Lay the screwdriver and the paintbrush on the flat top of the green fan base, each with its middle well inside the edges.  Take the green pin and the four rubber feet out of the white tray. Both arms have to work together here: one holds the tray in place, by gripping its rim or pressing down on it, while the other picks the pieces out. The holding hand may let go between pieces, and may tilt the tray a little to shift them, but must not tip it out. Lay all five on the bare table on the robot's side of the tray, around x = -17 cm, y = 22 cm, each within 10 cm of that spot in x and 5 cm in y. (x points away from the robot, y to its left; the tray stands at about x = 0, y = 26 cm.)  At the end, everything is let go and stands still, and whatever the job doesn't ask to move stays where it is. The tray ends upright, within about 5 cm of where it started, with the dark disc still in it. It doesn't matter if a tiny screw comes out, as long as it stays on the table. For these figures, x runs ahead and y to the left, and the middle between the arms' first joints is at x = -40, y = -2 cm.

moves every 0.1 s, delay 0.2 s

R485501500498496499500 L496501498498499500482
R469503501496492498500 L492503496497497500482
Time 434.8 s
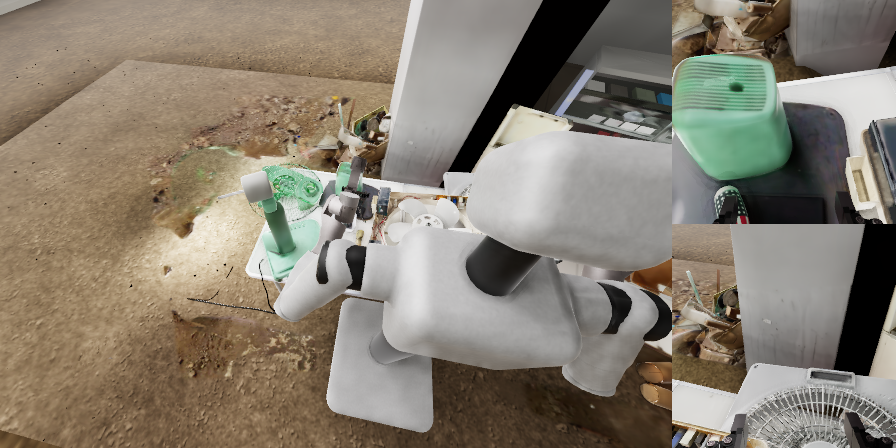C557 R659648384490529595599500510070e646664251 L518684410523560577595503469071e466669293

R461502501495489498500 L490502496497496500488
R476500501497493499500 L494501497497498500500e495497502
R477500501497493498500 L494501497497498500500e492496504
R468502501496491498500 L491501497498497501500
R461501501496489498500 L490502496497497501500
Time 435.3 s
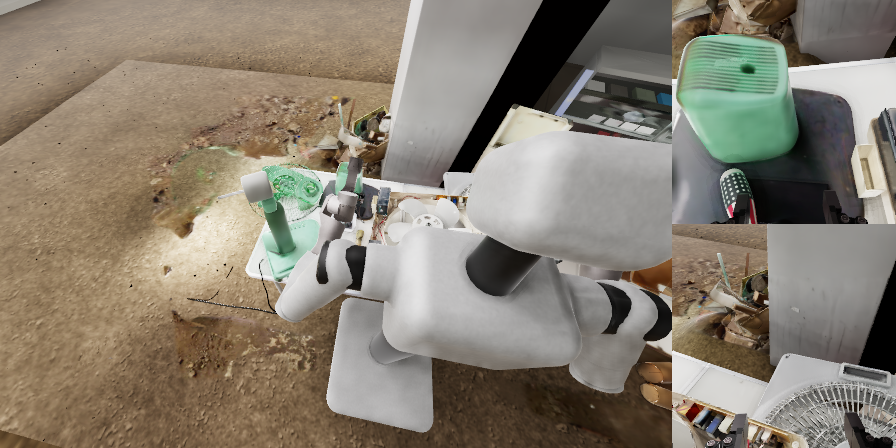C557 R647649384480536591598499522070e649662253 L514686409520564574596501473053e467669292

R476500500497494498500 L494501497497498500500
R476500500497494498500 L494500498498498500500e493496504
R468501501496491498500 L492501497497497500500e490495504
R461501501496489498500 L489502496497497501500
R476499501498494498500e514491510 L494500498
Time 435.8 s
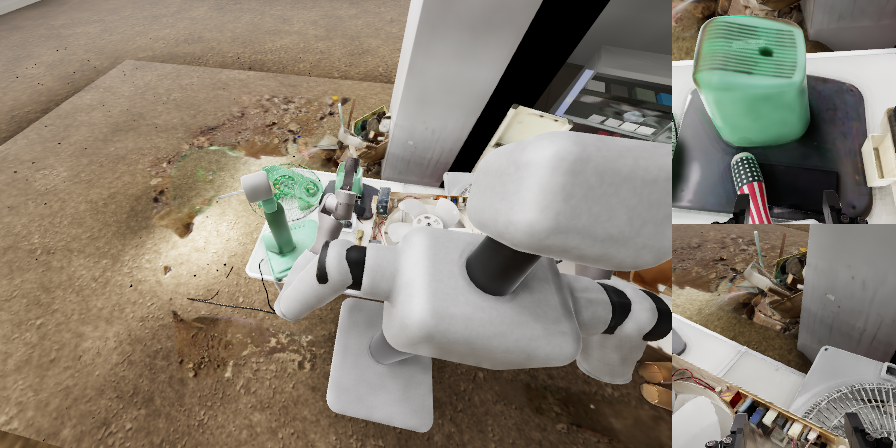C557 R632651384469543585594498535070e654660257 L510687407516568571597500477053e466668293

R476500500497493498500e515490512 L493501497498498500500
R470502500496491497500 L491503496496497501500e494497504
R463502501496489498500 L490502496496496501500e492496505
R477500501497494499500 L493500499
R478501500497494498500 L494501498498499500500
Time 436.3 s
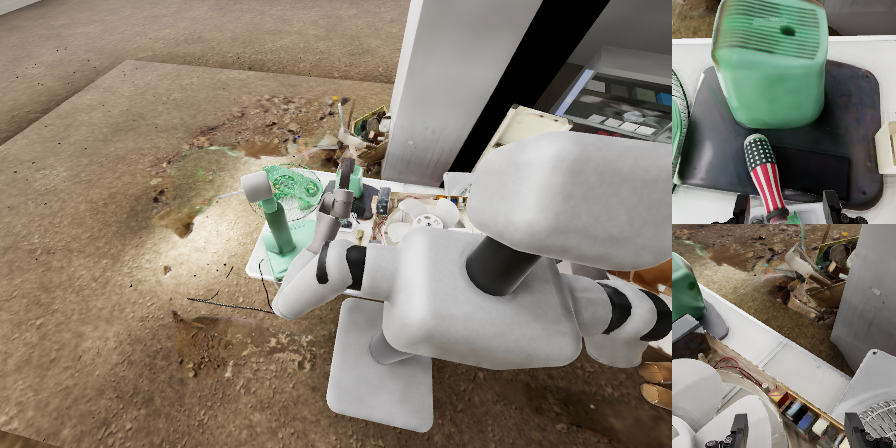C557 R618652384460549577588498547070e660657264 L507688405513572568598500481053e465668294

R469502498497491498500e512489519 L491502496496498500500
R463503497497489498500e513487523 L489503496496496500500e494497503
R480502500498494497500 L493501499498497500500e488493505
R479503498498493498460 L492501498498498501500
R471504496498491498460 L491502496497498501500
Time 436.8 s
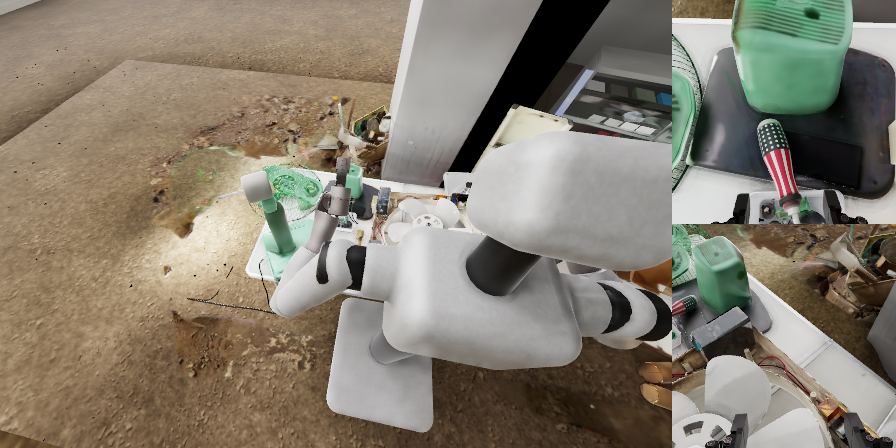C557 R602654383449555566579499561070e664654275 L503689403510576564599499486053e463667295

R464505494497489497460 L490503496496497501500e493496504
R477502497498493498471e507489517 L494502498498497500500e485491506
R478502496499493498483e508487515 L496500501
R474506494499491497493
R465506491498488497500 Le483487506
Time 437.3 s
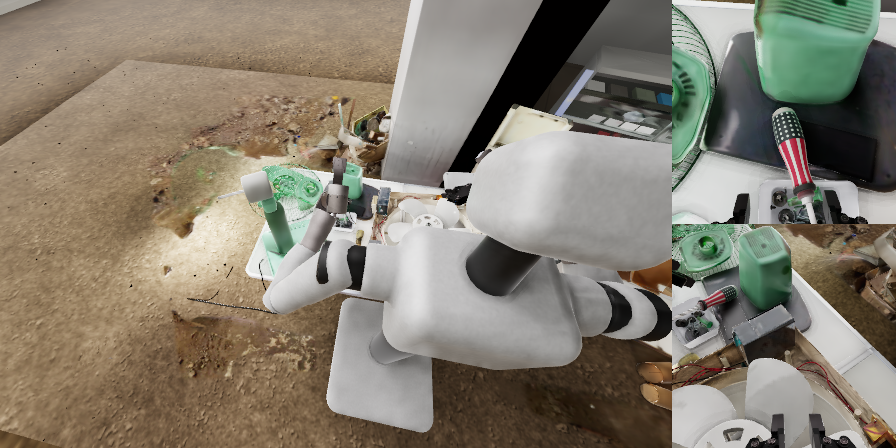C557 R588656381442560556569499572015e665651284 L499690402506579562600500490053e458664297

R478503495499493498500 Le478483508
R479503495499493498500 L497500500
R472506491499490498500e500490520
R465507489499488497500e499489525 Le480482508
R480504495499493497500 Le475477511
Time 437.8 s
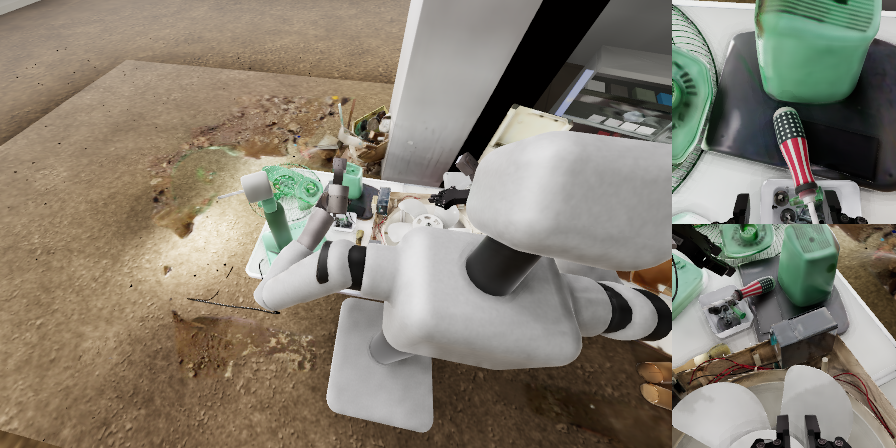C557 R575659377437563545557499582011e665648292 L499690402506579562600500490053e453660298

R479503494499493498500 L498500500
R472506492499491498500
R467507489498489498500 Le484482508
R478503494499493498500e497489520 Le481479510
R483502496500494498500e499487517 L498500500
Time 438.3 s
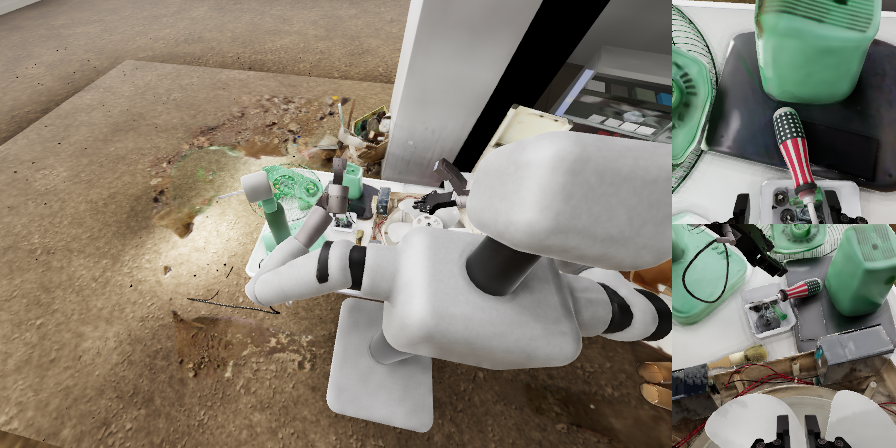C557 R561662373433567532543499590011e663645302 L499690401506579562600500490053e449656300

R485503497500494498500
R484503495499495499500
R486502496499496499500 Le490487506
R489503497500496499500e498491511 Le490487506
R491502498500497499500e500489510
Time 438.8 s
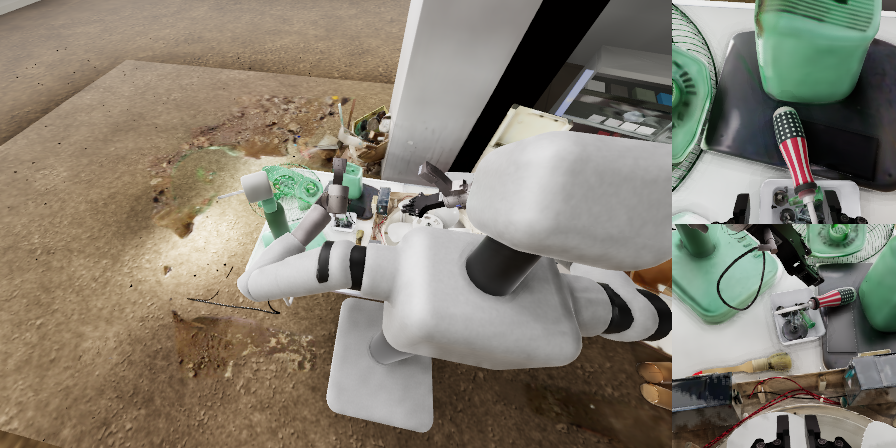C557 R553663370432569524533500594011e660642310 L499690401506579561600500490053e445652302

R494502499
R494501499500498499500
R493502498499497499500
R493501499
R495500499e501492506 Le496494503
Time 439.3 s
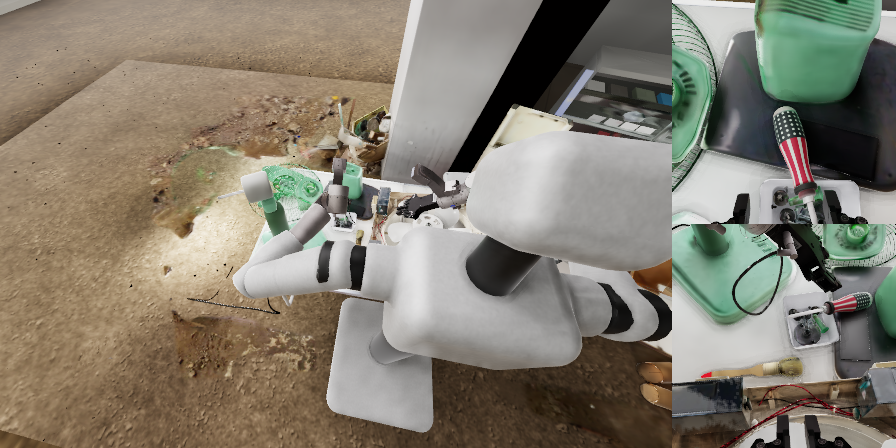C557 R548665368432570520529500596011e659639314 L499690401506579561600500490053e443649303

R498501500e503492504 Le496495503
R502501502
R501500502
R501500501
hold
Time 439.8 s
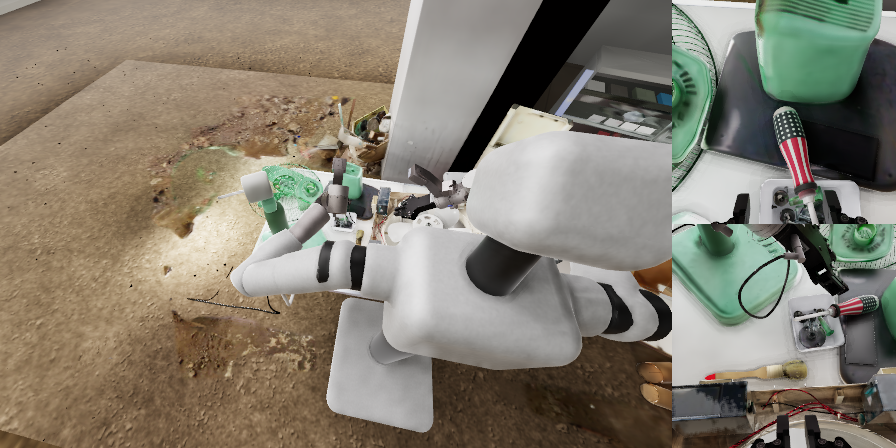C557 R547665368432571519528500596011e659637315 L499690401506579561600500490053e442648304

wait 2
L504512507496495500500
L507523513492491500500
L510524515492491499500
L506513511496495499500
L505511508497496500500e508502515
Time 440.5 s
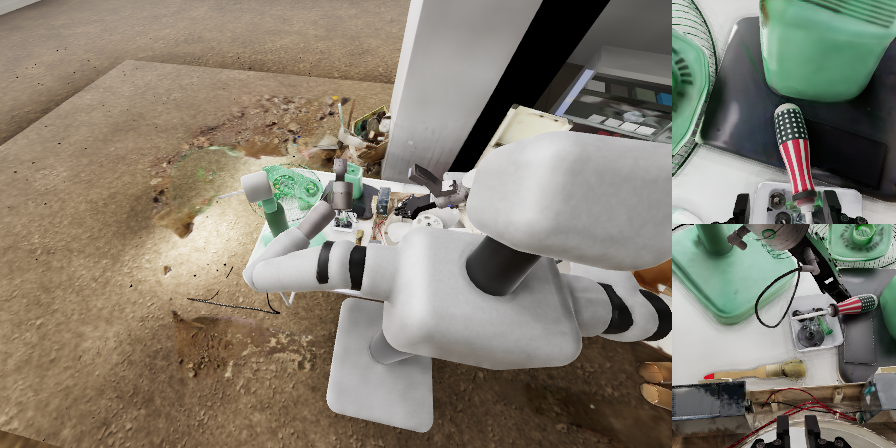C557 R547665368432571520528500596011e659637315 L500695403502582557600500497053e447653308

L503512508496495500500e507500517
L504512508496495500500
L503510507498496500500
L503509505498497500500
L501507504498497500500e501495512
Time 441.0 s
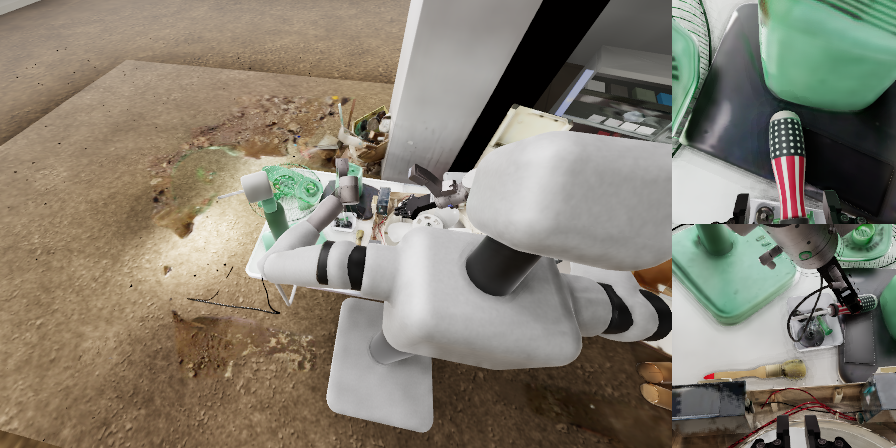C557 R547665368432571520528500596011e659637315 L502701408497586551600500506053e454656316

L502506504498497500500e498492513
L500506505498497501500
L500507504498497501500
L501505502
L500502501e496494506
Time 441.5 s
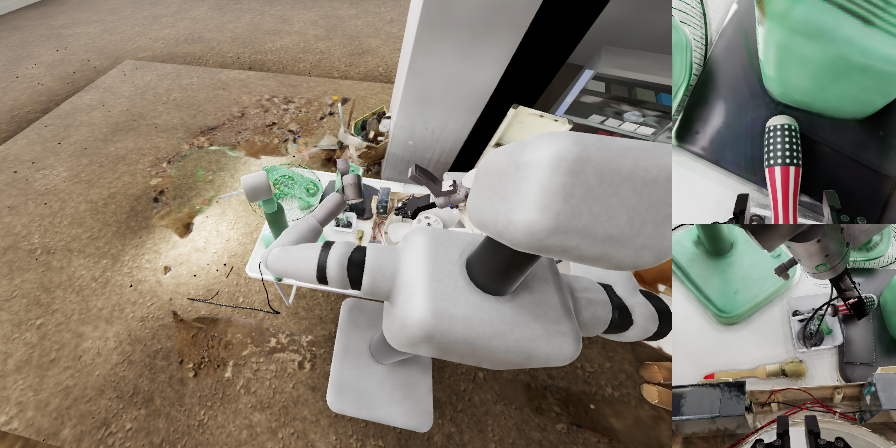C557 R547665368432571520528500596011e659637315 L504705410495588548599500512053e456655321

Le495493505
L497500501
hold
hold
hold
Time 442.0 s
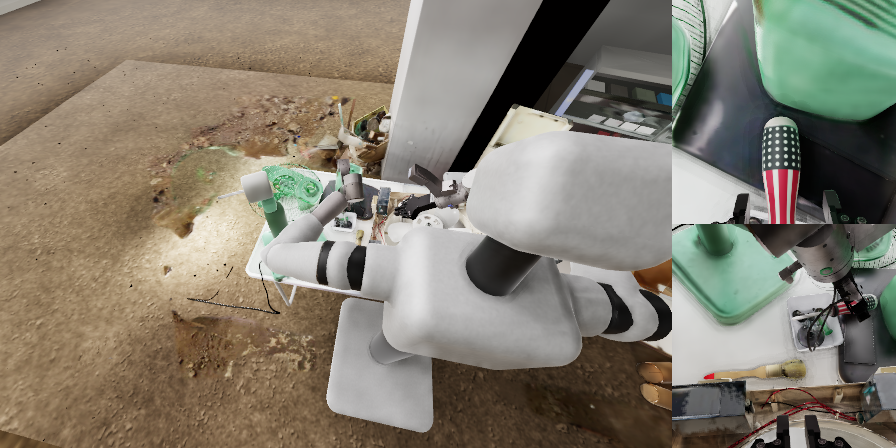C557 R547665368432571520528500596011e659637315 L504706411494588547599500513053e456654323

hold
L499508504
L498516508
L498520509
L497519509e501497506
L498511505e499496505
L497503503
L500499502500500500461
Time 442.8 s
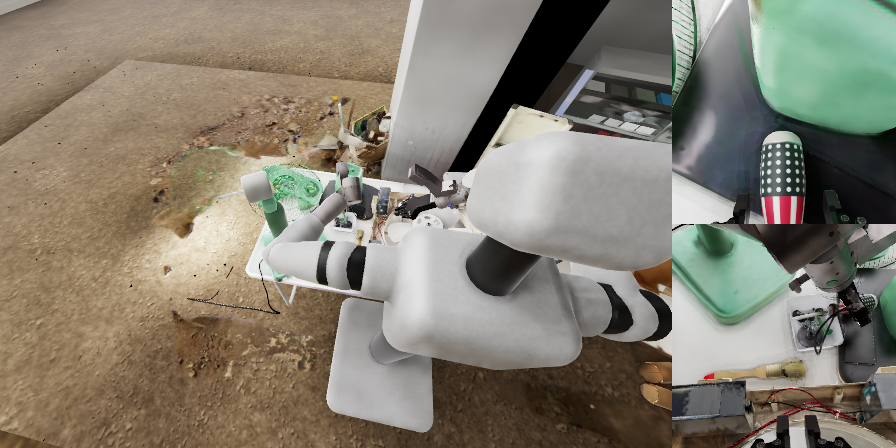C557 R547665368432571520528500596011e659637315 L503714414494588547599500513053e457655323

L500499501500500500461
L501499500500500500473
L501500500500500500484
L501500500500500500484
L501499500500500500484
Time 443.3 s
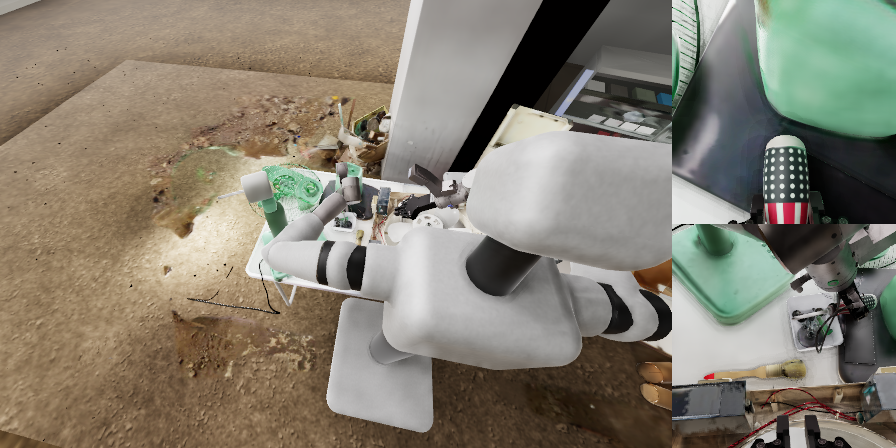C557 R547665368432571520528500596011e659637315 L503714415494588546599500513031e456654323

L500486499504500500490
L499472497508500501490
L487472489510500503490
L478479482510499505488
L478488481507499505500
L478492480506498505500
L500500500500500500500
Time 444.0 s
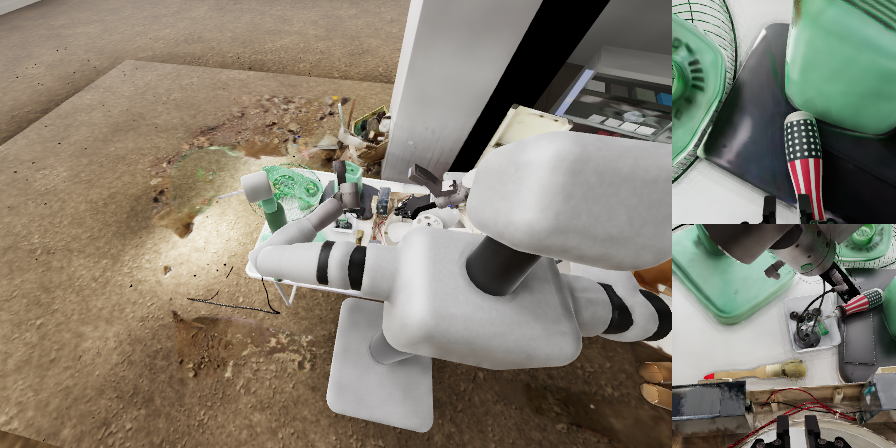C557 R547665368432571520528500596011e659637315 L498703411489580559599503515014e449651318

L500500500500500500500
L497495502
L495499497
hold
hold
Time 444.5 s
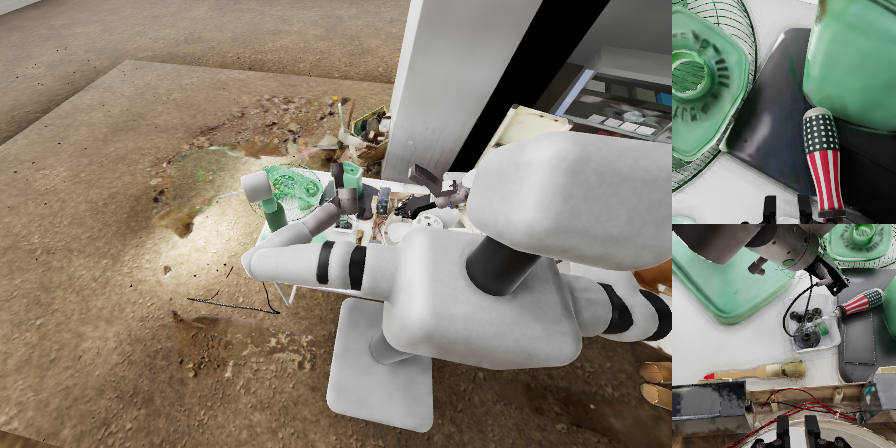C557 R547665368432571520528500596011e659637315 L495702408487578561599504516014e446649315

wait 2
L506503505496498498529
L512505509493497497529
L513503512494497497520
L508502508497498498500
L506502506497499498500
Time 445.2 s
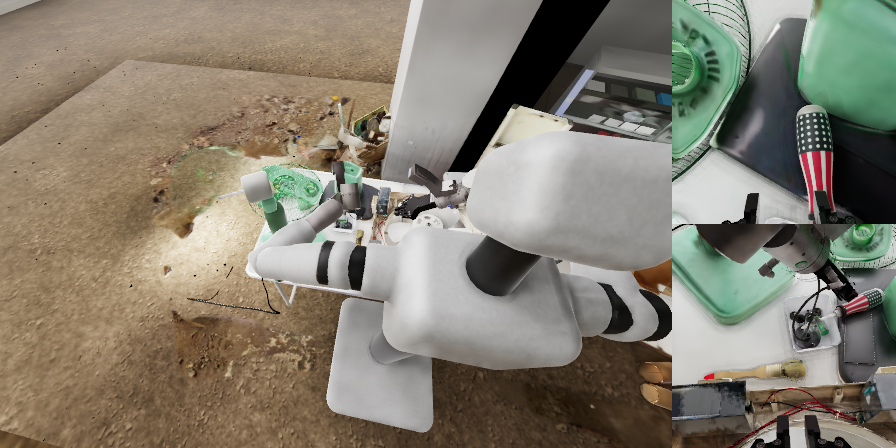C557 R547665368432571520528500596011e659637315 L497703410487582556598503518041e450651318

L507504504496499498500e504496513
L507502506497498499500e503495514
L504501506498499500500
L505502505497499499500
L506503504497499499500
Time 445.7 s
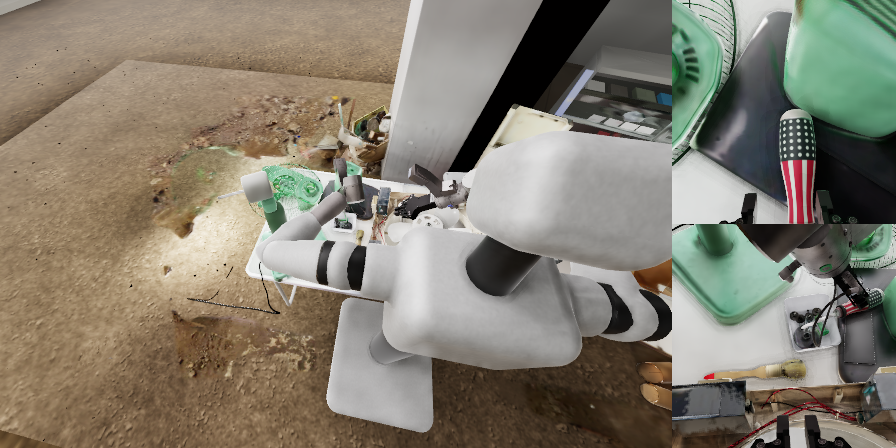C557 R547665368432571520528500596011e659637315 L500704412488585551598501521043e453651323

L506502505497499499500e502494512
L503501503
L499499503
hold
hold
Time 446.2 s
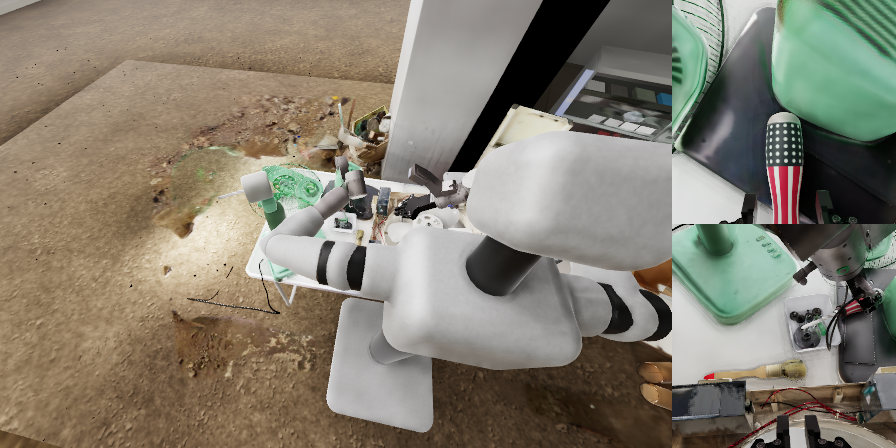C557 R547665368432571520528500596011e659637315 L503705414489588547598500522043e455650328

hold
L498507503
L497513506
L497516508
L498516508
L498515507e500495506
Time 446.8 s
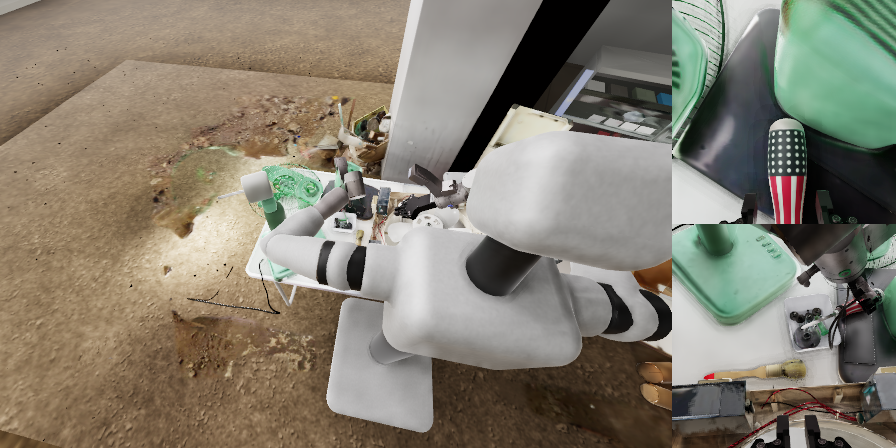C557 R547665368432571520528500596011e659637315 L502708416489587547597500522043e455650329

L498515507e499494506
L497508505
L499503502
L501500501501500500471
L501500501501500499471
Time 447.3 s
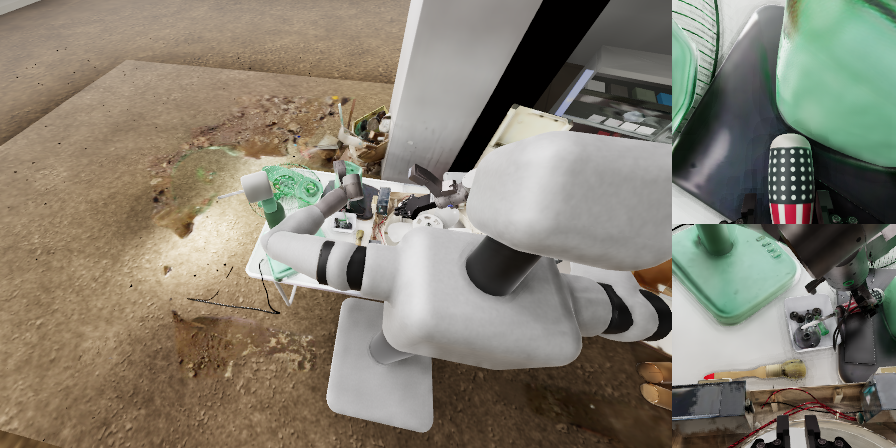C557 R547665368432571520528500596011e659637315 L501715419488588547597501522043e456649330

L501500499500500499481
L500500499500500500484
L500501499500500500484
L500500500500500500484
L500486498504500501490
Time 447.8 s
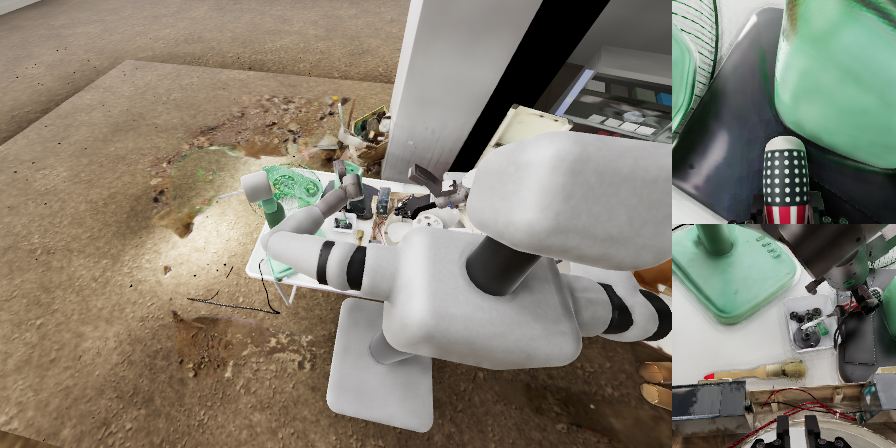C557 R547665368432571520528500596011e659637315 L501714419489587547597500523031e456649330

L499472497508500502490
L490472490509500504490
L480479482509500505490
L478485480508500505490
L478489479506500505490
L475492477506499506490
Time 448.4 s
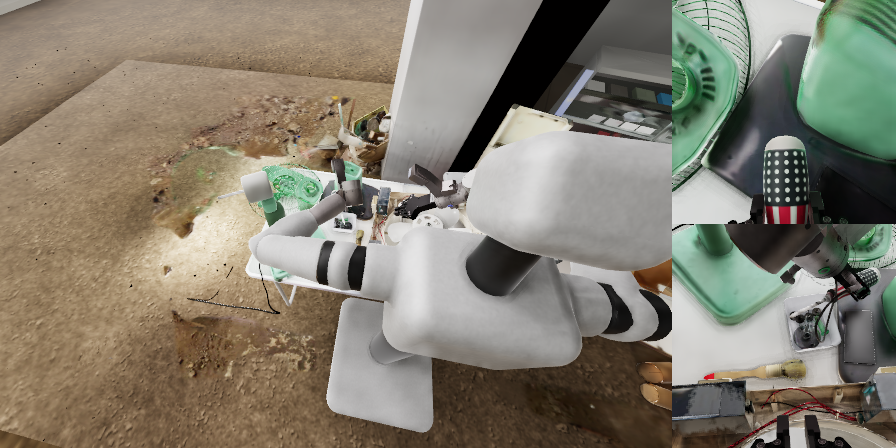C557 R547665368432571520528500596011e659637315 L496704414484579559597503523031e448646325

L472492475506498506490
L473497473503497506490
L473501473501496506490
L473502474501496505490
L473504474500495504490
